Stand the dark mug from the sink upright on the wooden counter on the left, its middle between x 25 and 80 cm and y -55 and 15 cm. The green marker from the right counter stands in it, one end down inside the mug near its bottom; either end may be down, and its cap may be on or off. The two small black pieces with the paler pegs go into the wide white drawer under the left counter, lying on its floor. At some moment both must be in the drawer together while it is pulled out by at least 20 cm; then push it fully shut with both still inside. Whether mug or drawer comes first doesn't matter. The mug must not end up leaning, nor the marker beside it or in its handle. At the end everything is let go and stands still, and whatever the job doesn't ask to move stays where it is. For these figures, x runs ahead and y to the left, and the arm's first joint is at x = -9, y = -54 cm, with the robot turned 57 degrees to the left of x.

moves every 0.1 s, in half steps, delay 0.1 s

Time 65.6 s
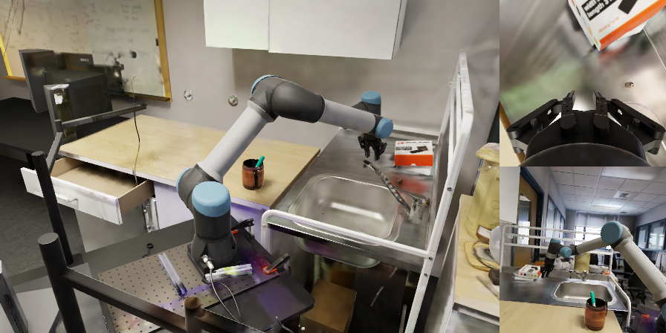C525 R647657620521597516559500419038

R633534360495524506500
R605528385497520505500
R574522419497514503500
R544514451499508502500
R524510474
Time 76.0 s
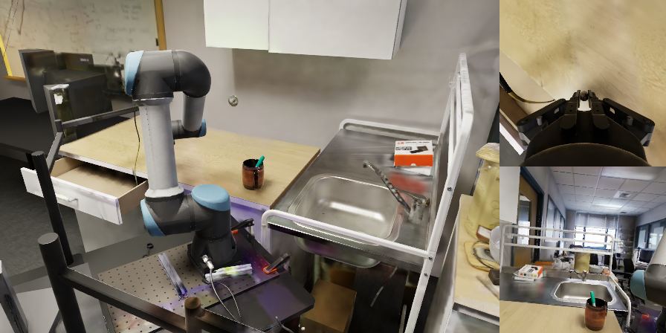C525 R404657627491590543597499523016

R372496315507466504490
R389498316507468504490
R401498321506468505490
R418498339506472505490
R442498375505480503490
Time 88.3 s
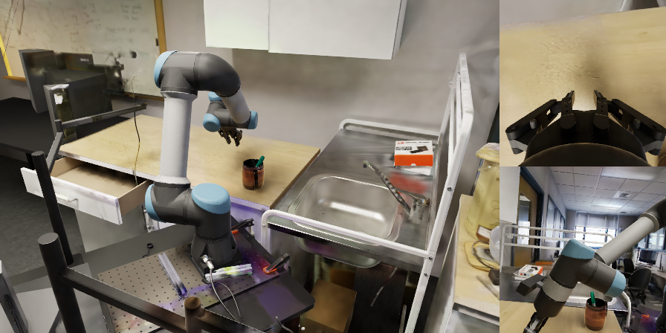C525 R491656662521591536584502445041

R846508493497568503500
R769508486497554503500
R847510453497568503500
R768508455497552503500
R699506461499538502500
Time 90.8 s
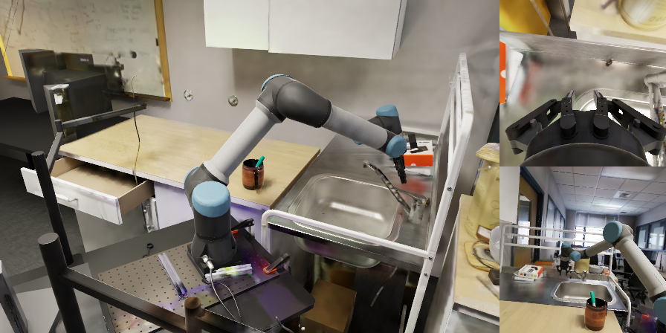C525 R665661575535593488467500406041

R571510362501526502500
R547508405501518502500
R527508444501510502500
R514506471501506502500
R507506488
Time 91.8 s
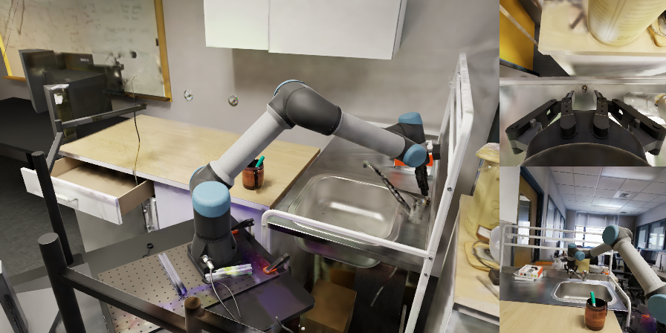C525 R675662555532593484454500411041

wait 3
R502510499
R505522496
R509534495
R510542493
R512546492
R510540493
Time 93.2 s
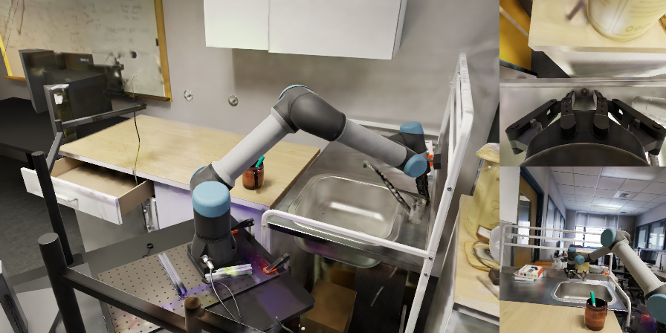C525 R677671554531594484454500411041

R503510497
R502506499499500498460
R502502499499500498460
R502502499500500500460
hold
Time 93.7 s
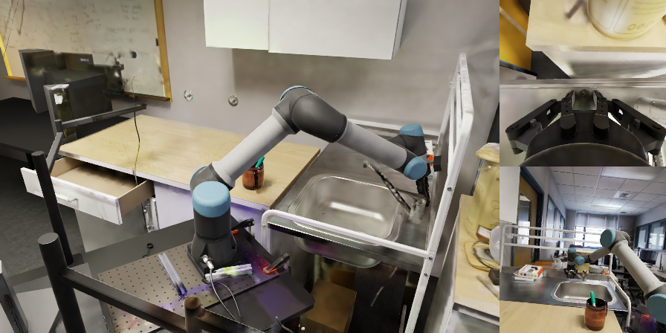C525 R678673553532593484454500411035

R500502500500500500472
R500500500500500500486
R500500500500500500487
R500500500500500500487
R500500500500500500487
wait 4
R496490501
R492478502
R491466505
R487456506
R486448508
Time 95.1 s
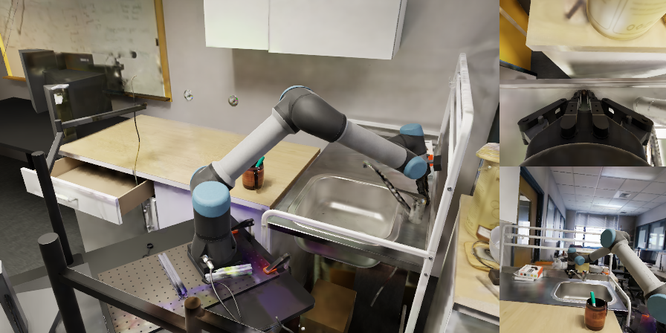C525 R677672553532593484454500411013

R486444508
R488450508
R490462507
R493472506
R495480506
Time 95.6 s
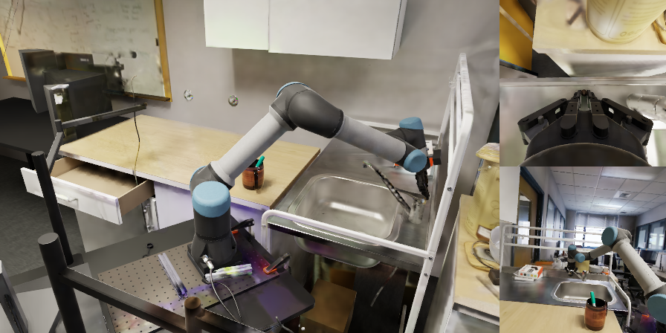C525 R676666554531594484454500411013

R497484505
R497486505
R497488503
R499490502
R498494501
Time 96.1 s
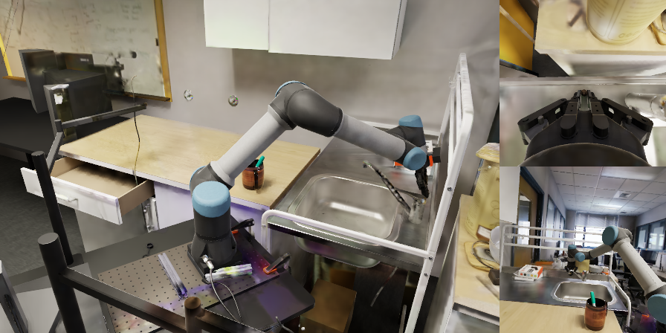C525 R675664554532593484454500411013

hold
hold
hold
R502504499
R502504499
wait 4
R497502509500498500490
R482500539500492500490
R459498585500484500490
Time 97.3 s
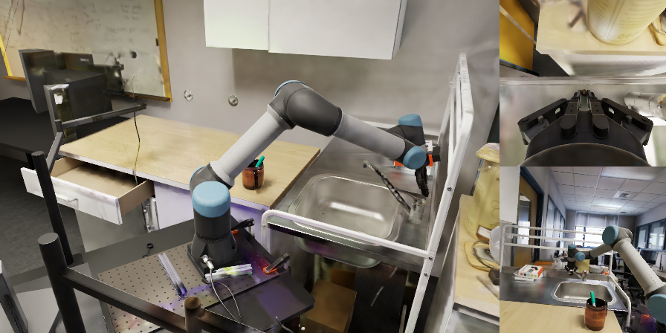C525 R675664555532593484454500411013

R425494641500472500490
R387488701499460498490
R344484753501448498490
R366484709501456498490
R327482739501448498490
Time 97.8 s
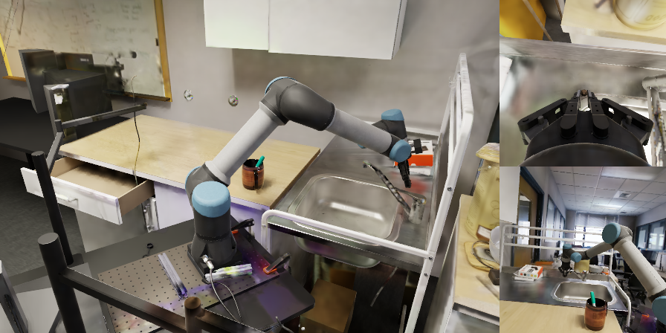C525 R663664577534593489468500405013

R365484676501462498490
R314482714501450498490
R351484664501462498490
R287480708501448498490
R329484660501458498490
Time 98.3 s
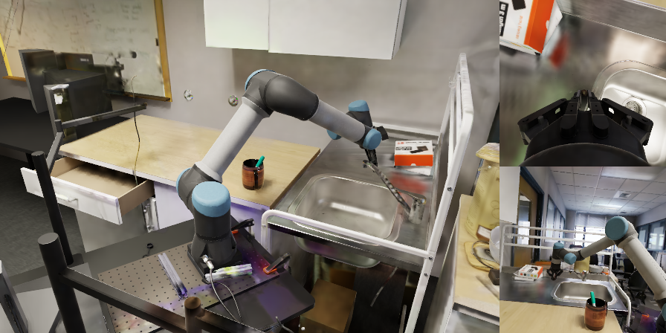C525 R640662607536593497491501400013

R255480701501444498490
R303484653501456498490
R225482684501440498490
R281484639501452498490
R198482663503436497490
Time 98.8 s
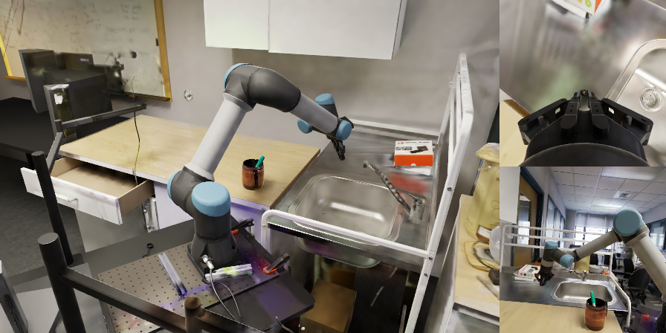C525 R608660634537593507517501401013

R261484622503450497490
R319486585501462498490
R245486597503450497490
R298488571501460498490
R190486586503440497490
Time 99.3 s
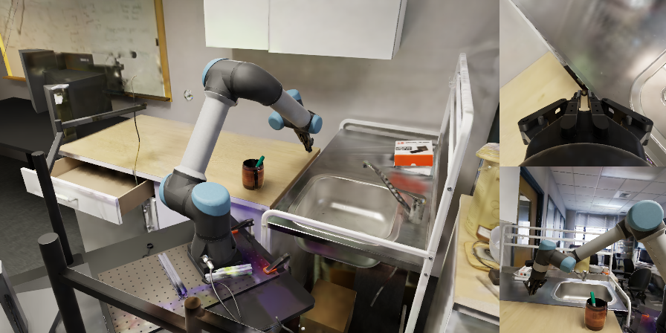C525 R573659652535592517541501409013

R247486563501452498490
R156486559503434497490
R230488539503448497490
R296490523502460499490
R229488510504446499490
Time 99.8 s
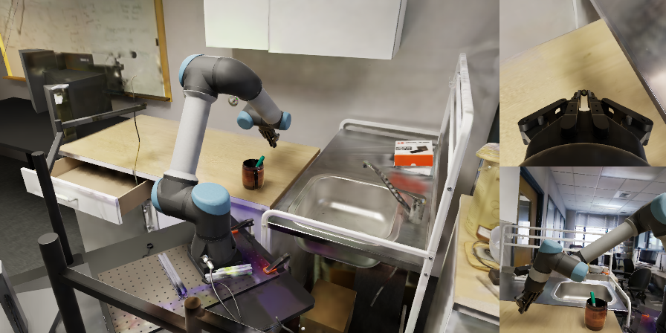C525 R531658663530592527565501424013

R288490503502458499490
R187488481504438499490
R249490479504450499490
R175490447505434496490
R250492452503448497490
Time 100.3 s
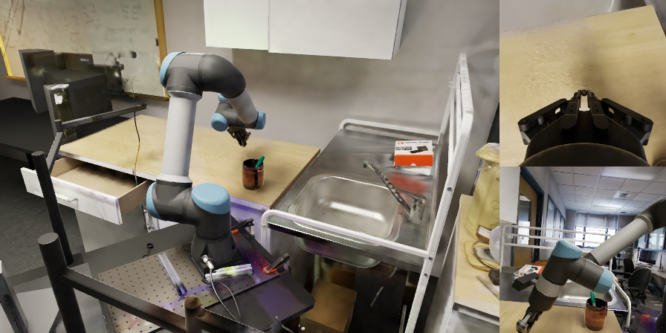C525 R494657663522591535582502443013

R188492414505434496490
R263492427504450499490
R213492385504436499490
R282494406504450499490
R240494365504438499490
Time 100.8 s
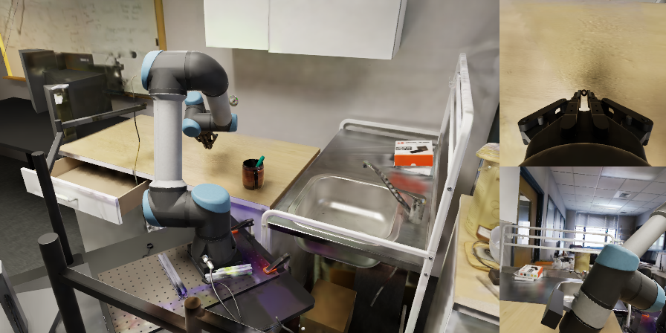C525 R453657653512590542595502470013

R305496391504452499490
R272496351506442498490
R329496382504456499490
R303496344506446498490
R294498313506438500490
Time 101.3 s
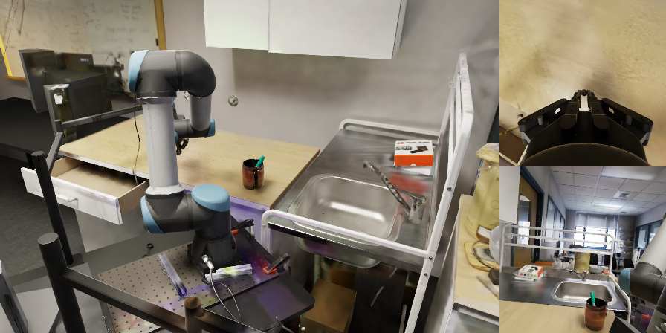C525 R420656635500589545600501497013

R336498342504450501490
R336498321504446501490
R349500316504446501490
R357500309504446501490
R376500316504448501490
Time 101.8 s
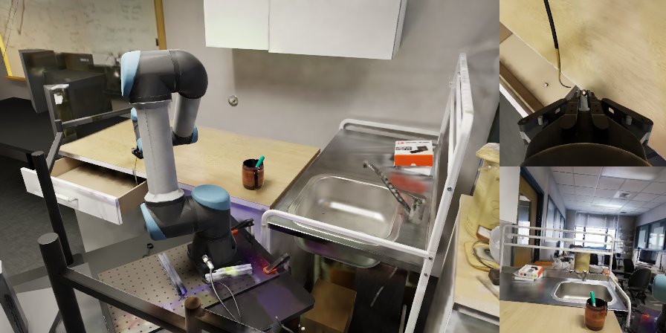C525 R394657610488588545597501525013

R401500342504456499490
R431498381504468499490
R458498421502478499490
R476498453502488499490
R488498474502494501490
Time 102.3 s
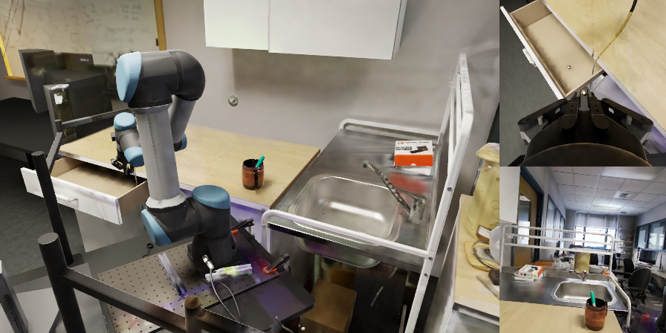C525 R380657589479588543590500544013

R494498487
R498498492
R498496494
R501498496
hold
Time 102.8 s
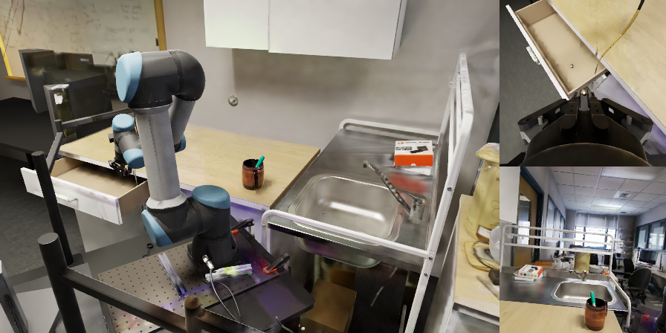C525 R379657586478587543589500546013

hold
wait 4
R493508511498500499490
R473530535493502498490
R445566569488506495490
R417612600481510493490
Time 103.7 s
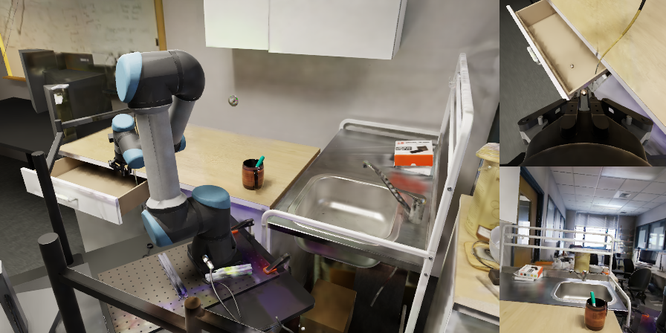C525 R378658587478588543589500546013

R395662623478512490490
R383702631476514488490
R407670601481512491490
R414684588481512491490
R428676572483510491490
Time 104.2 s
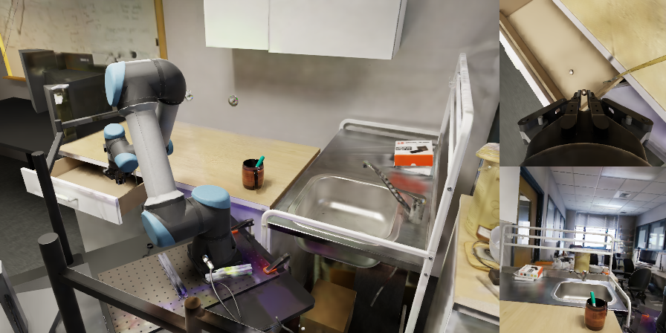C525 R364679604484592535592501540013

R441654555485508492490
R459614537489506493490
R477574521494504495490
R488542510
R495524504
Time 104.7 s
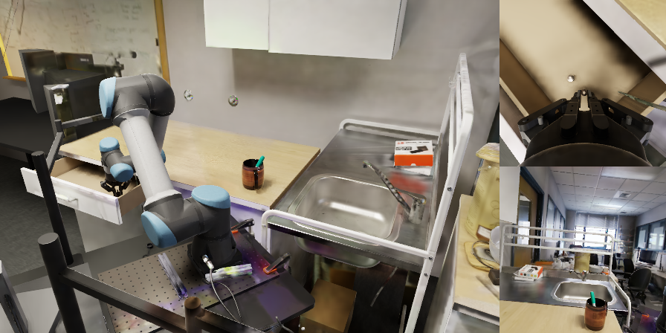C525 R356698612488595530593500537013

R498514501
R498508501
R498506501
hold
hold
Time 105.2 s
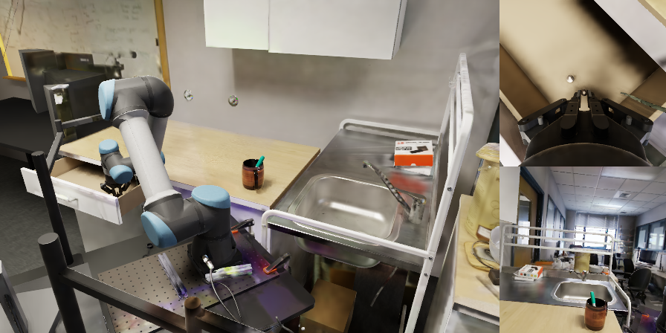C525 R355700612489595529593500536013

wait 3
R502506499
R500514500
R500514500
R502516499
R500516500
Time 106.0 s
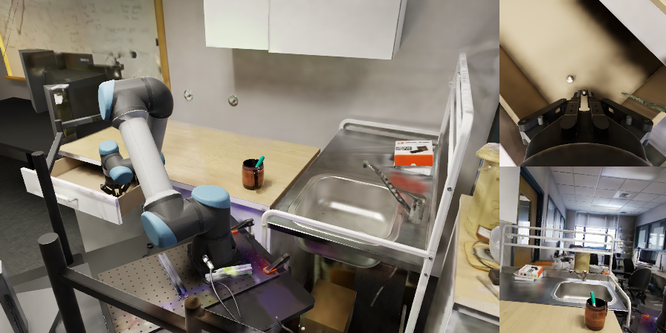C525 R355702612489595529593500536013

R500512500
R500510500
R500506500500500500523
R500502500500500500523
R500502500500500500523
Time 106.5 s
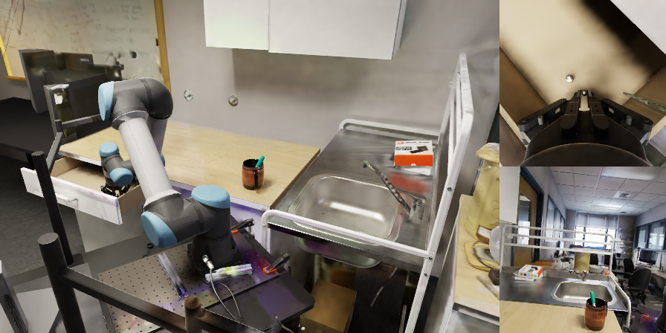C525 R355703612489595529593500536013

R500500500500500500523
R500500500500500500517
hold
hold
hold
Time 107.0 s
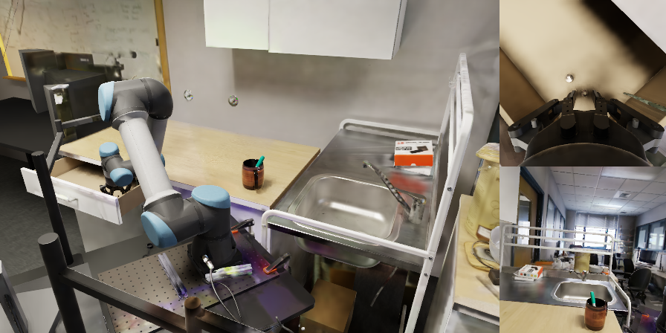C525 R355704612489595529593500536036

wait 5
R500488500500500500505
R500476500500500500505
R500464500500500500505
R500454500500500500505
R500450500
R502460499
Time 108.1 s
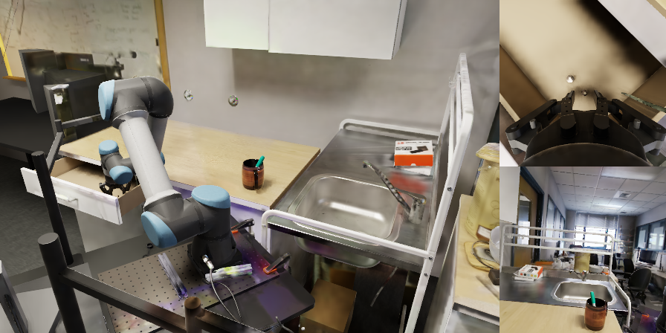C525 R355701612489595529593500536041

R502470499
R502480499
R502488499
R502492499
R502494499
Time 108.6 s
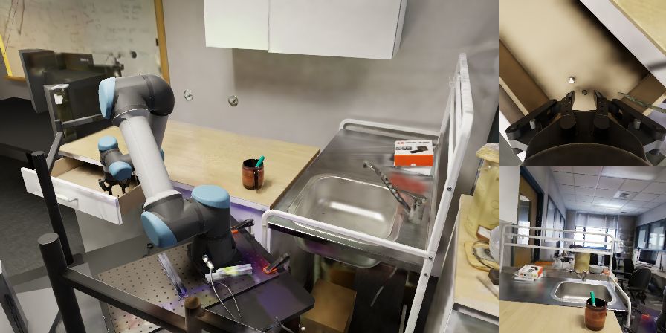C525 R355697612489595529593500536041

R502496499
hold
hold
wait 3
R496492495501500504491
R490482488504500505491
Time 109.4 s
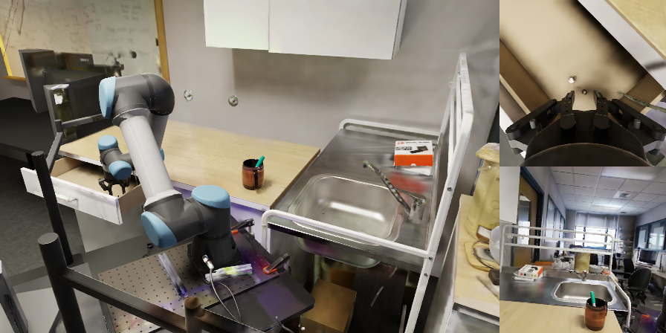C525 R355696612489595529593500536041

R487472483505502509491
R483466478507502510490
R480462475508502512500
R477462473508502512500
R481468479507502510500
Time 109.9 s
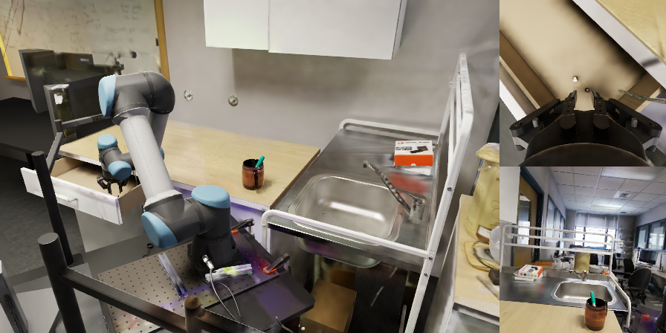C525 R354692610486594532593502535031

R481468479507502510491
R480466477507502510492
R480464475507502510492
R477462473508502512490
R477460473508502512500
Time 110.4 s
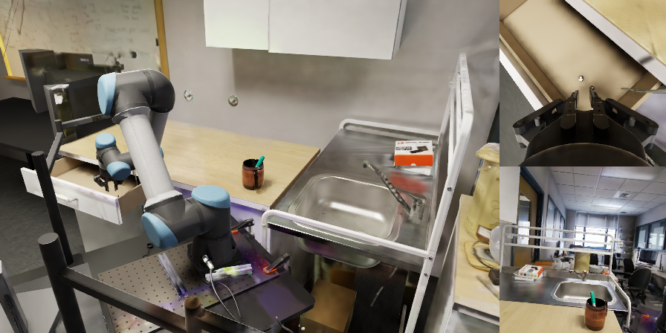C525 R352687607481592535594506535023

R477460473508502512500
R480468477507502510500
R480466477507502510492
R480466477507502510493
R478464475507502510493
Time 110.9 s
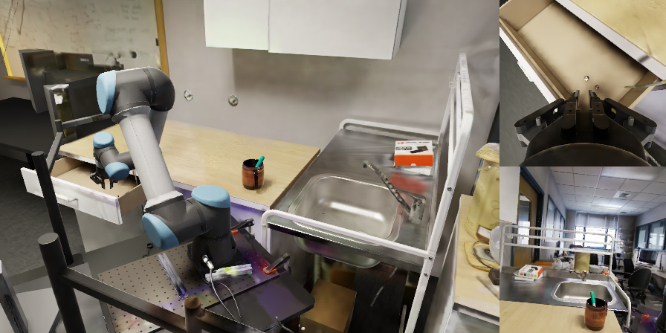C525 R349682603477589539594510534021

R477462473508502512490
R477460473508502512500
R477460473508502512500
R480468477507502510500
R479478473507502510500
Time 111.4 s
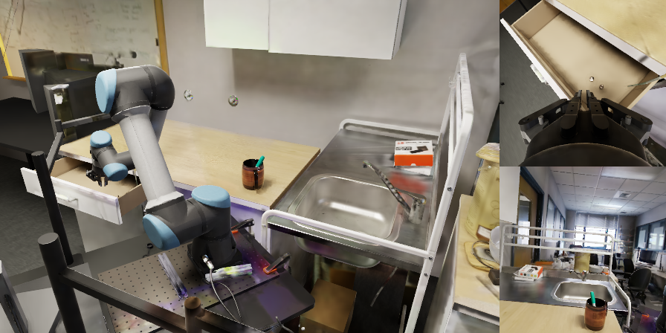C525 R346677600472586542593514533011

R476486470510502512500
R473494464510502514500
R470498461511502516500
R469502459511502516500
R472506462510502514500
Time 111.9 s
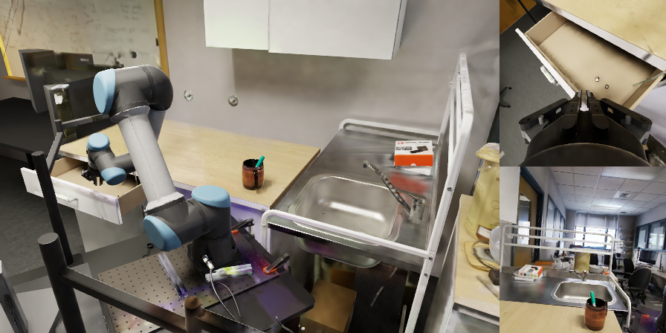C525 R343674595467582547593518533010

R472508462510502514490
R473508460508504514490
R471508459509504516490
R470508457509504516490
R470510457511504516500
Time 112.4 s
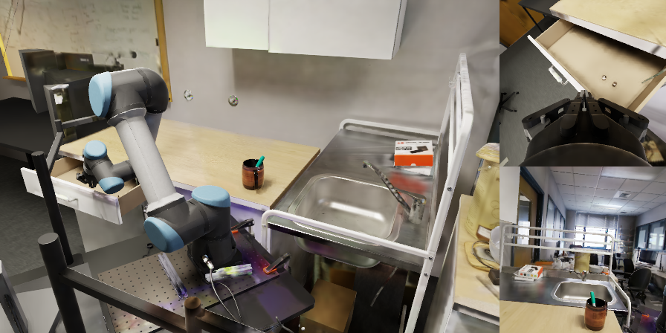C525 R339674590462577551592524533002

R473510460510502514500
R479520471511504509500
R482532482511506503500
R487542491512508498499
R489548497513508496499
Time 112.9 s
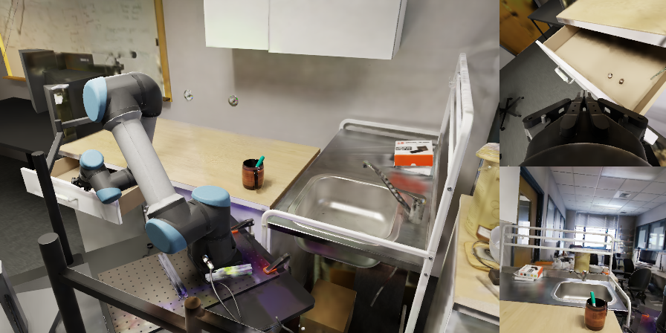C525 R335676585459571557591527532001

R489544499511508497499
R490544501511508497499
R490546501511508497499
R490548501513508496499
R488550502513508494499
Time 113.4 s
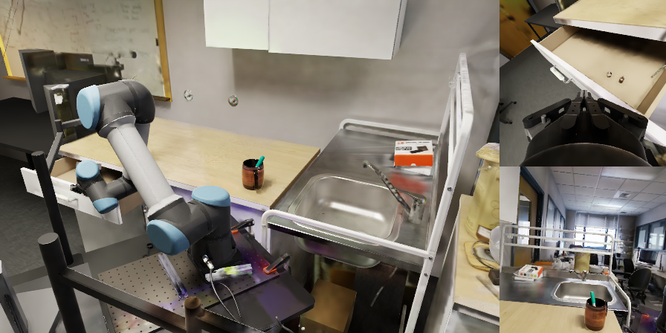C525 R334682585463568563593523530001

R490544501513508494499
R497534511511510495499
R504526522511512495499
R511518530511512495499
R515514537511514495499
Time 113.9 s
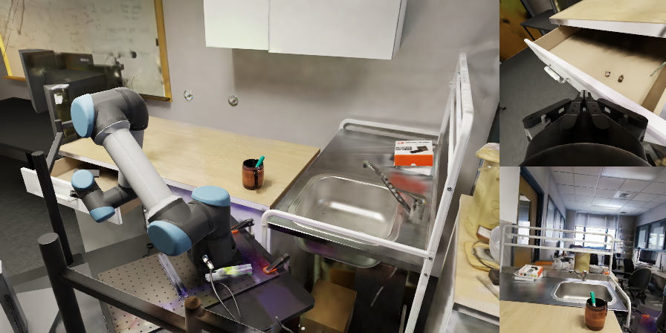C525 R334687587468565569595518527001

R518512540511514495499
R521510544511514495499
R521510544511514495499
R524510545511514495499
R524510545511514495499
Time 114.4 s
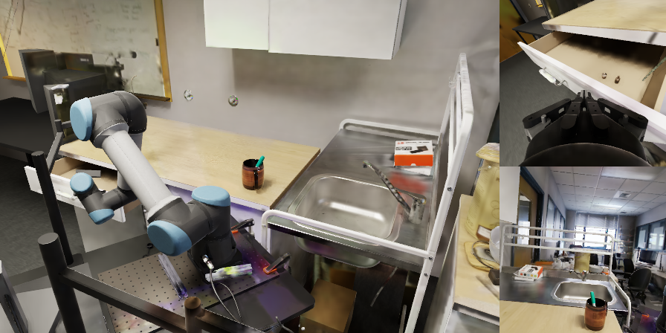C525 R336688593474562574597514521001

R524510547511516495499
R524510547511516495499
R524510547511516495499
R524512547511516495499
R524512545511516495499
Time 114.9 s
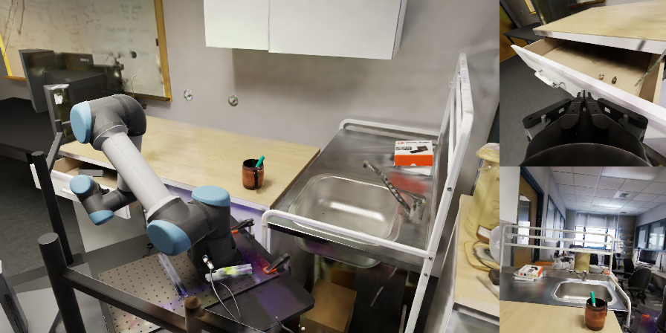C525 R340689599482558579598511515001

R526512544511516495499
R526510546511514495499
R526510546511514495499
R526510546511514495499
R526510546513516494499
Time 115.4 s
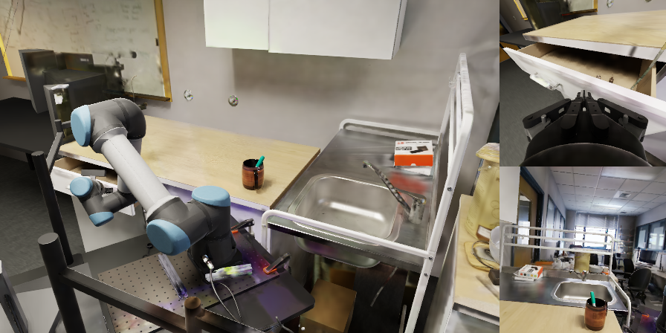C525 R343690606489554583599508508001

R526512546513516494499
R524512545511516495499
R524512547511516495499
R526510546511516495499
R526510546511516495499
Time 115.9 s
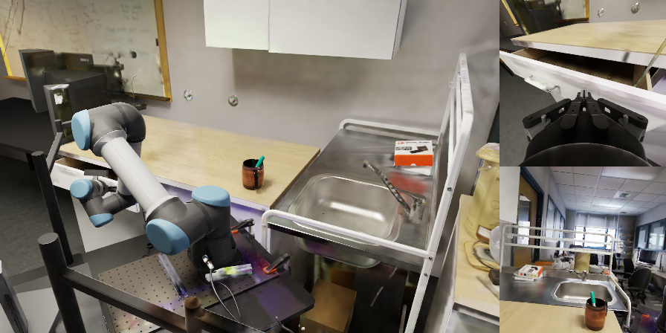C525 R346690612497549587600505500001

R526510546510516493499
R526512546510516493499
R526512546510514493499
R526512544511514495499
R526512544511514495499
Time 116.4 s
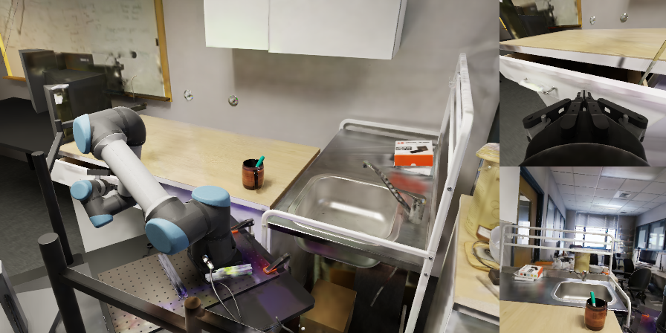C525 R350691619506544590600502493001

R526512544511514495499
R526512544511516495499
R526512546511516495499
R526512546511516495499
R526512546510516493499
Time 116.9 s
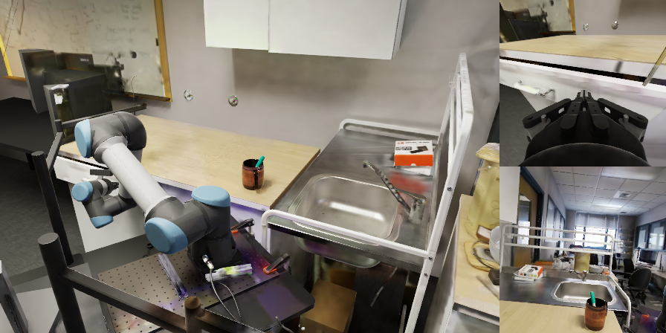C525 R353692626513539591599500486001

R526512544510514493499
R525510543509512495499
R525510543505508496499
R525508541
R524508539
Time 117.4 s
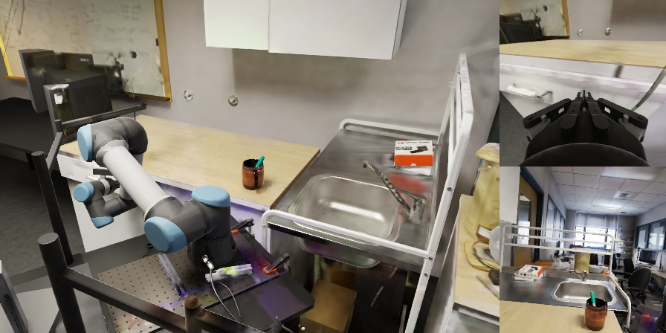C525 R357692632520534592598498479001

R520508534
R519508528
R515508523
R512508519
R508508514
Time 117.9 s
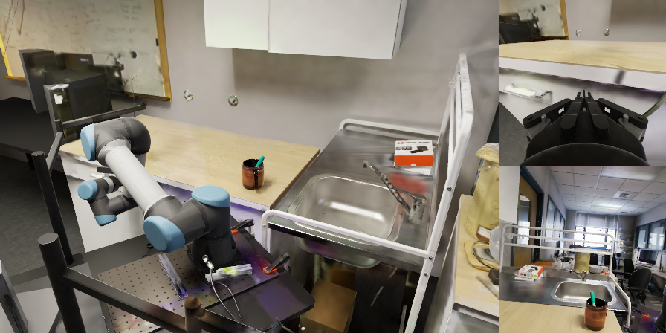C525 R359692637521533592598498479001

R507508508
R501498498500500500524
R497490489500500500524
R492482481500500500524
R488476474500500500524
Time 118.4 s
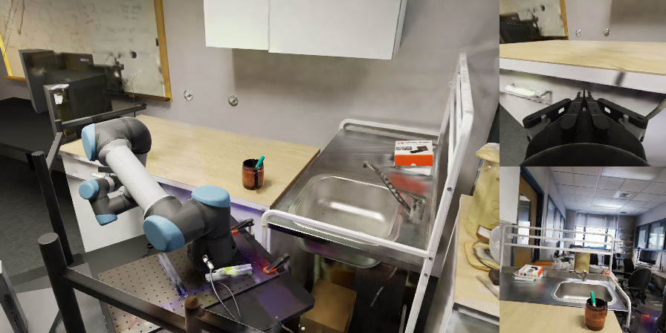C525 R360692637521533592598497479007

R485472469500500500514
R482468468500500500526
R481468466501500502526
R481466466501500502526
R481466464501500502526
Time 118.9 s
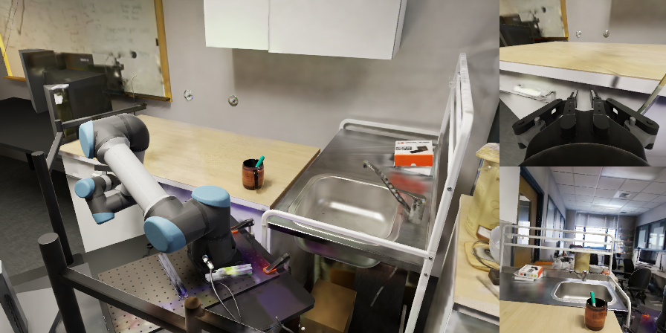C525 R358688633521533592598497478031

R481466466500500500514
R486474473
R488482481
R492490488
R494494493
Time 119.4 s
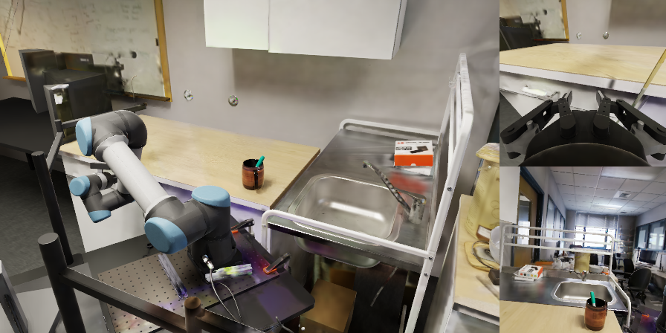C525 R356684629521534592598497478051

R496496495
R497498497
R497498497
hold
hold
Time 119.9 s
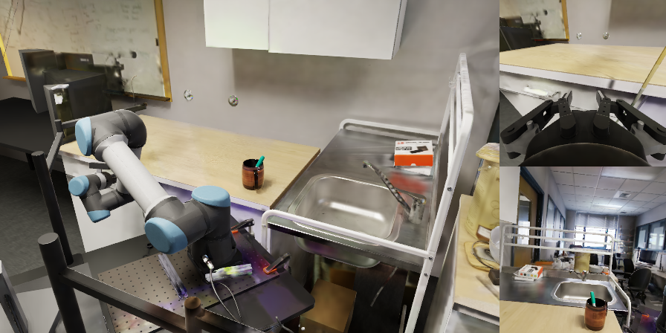C525 R356683629521533592598497478051

hold
hold
hold
hold
hold
